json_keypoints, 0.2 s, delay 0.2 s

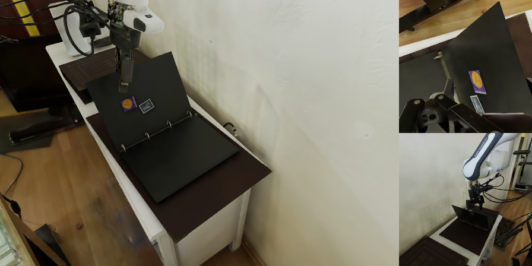R 461 1 181, -27 13 -95, 46 89 0, 87. Camera 182 -589 570, 50 52 -69, 70 -72 -3
{"arm": {"points": [493.6, -15.0, 295.4, 437.0, -46.5, 181.1, 485.8, 48.6, 180.7]}}

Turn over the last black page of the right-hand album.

{"arm": {"points": [480.2, -101.6, 302.5, 438.1, -113.6, 178.9, 480.9, -19.3, 200.5]}}
